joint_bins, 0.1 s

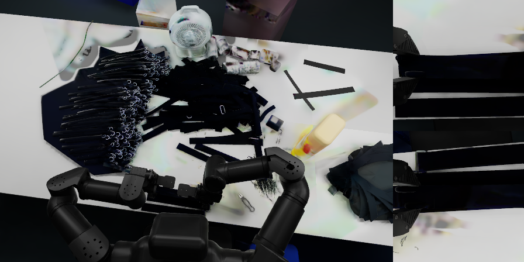R joints -100 -33 112 -129 -121 64 -34, 244 -92 55, 0 0 -100, 99 -12 0, 35. L joints -69 53 -94 -147 -20 89 -81, 276 153 56, 1 0 -100, -99 13 -1, 35. Camera 79 -48 1267, 39 1 -92, 5 -100 1

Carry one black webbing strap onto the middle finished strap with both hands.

128 129 128 128 127 128 127 0 137 128 129 130 100 128 109 0
